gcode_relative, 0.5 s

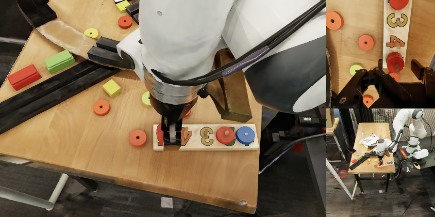R 508 180 59, 1 0 -100, -1 100 0, 54. Camera 519 388 544, 0 -46 -89, -100 -1 0

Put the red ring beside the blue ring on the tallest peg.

G91 G1 X-66.4 Y0.2 Z-4.6 A0.0 B0.0 C0.0 S54.2
